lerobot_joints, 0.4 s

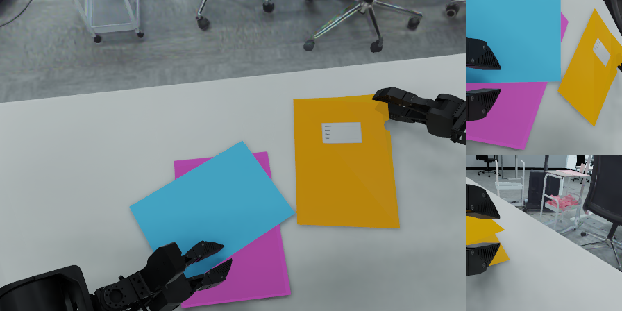R joints -50 -66 65 -57 -137 43 14, 574 -390 46, 64 59 -50, -26 -44 -86, 34. L joints -3 68 -40 -148 46 41 4, 255 29 37, 33 -66 -67, -90 -44 0, 27. Camera 165 12 770, 39 -4 -92, -11 -99 0
{"right_j1.pos": -49.6, "right_j2.pos": -66.2, "right_j3.pos": 65.2, "right_j4.pos": -57.0, "right_j5.pos": -137.3, "right_j6.pos": 43.2, "right_j7.pos": 14.2, "right_grip.pos": 31, "left_j1.pos": -2.6, "left_j2.pos": 67.7, "left_j3.pos": -39.9, "left_j4.pos": -147.8, "left_j5.pos": 45.9, "left_j6.pos": 41.3, "left_j7.pos": 3.7, "left_grip.pos": 25}

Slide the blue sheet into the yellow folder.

{"right_j1.pos": -53.1, "right_j2.pos": -63.8, "right_j3.pos": 68.9, "right_j4.pos": -53.5, "right_j5.pos": -107.1, "right_j6.pos": 37.5, "right_j7.pos": 47.9, "right_grip.pos": 23, "left_j1.pos": -2.6, "left_j2.pos": 67.7, "left_j3.pos": -39.9, "left_j4.pos": -147.8, "left_j5.pos": 45.9, "left_j6.pos": 41.3, "left_j7.pos": 3.7, "left_grip.pos": 26}
